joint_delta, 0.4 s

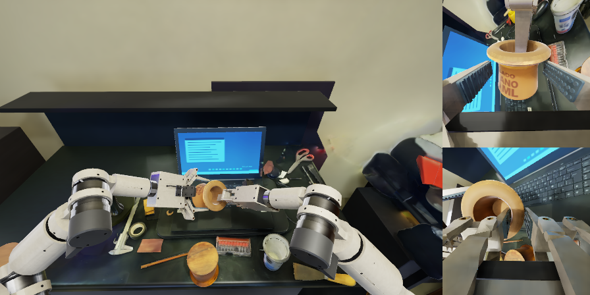R joints 154 -111 42 86 18 -85 -108, 537 -20 185, 51 54 -67, 6 -80 -60, 20. L joints -135 -98 148 -108 -18 81 34, 540 34 204, 40 -65 -65, -83 5 -56, 75. Base. Camera 168 -1 676, 79 -2 -61, -2 -100 0

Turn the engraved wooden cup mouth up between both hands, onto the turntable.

R500500500500500500500480 L511481489519513497522501
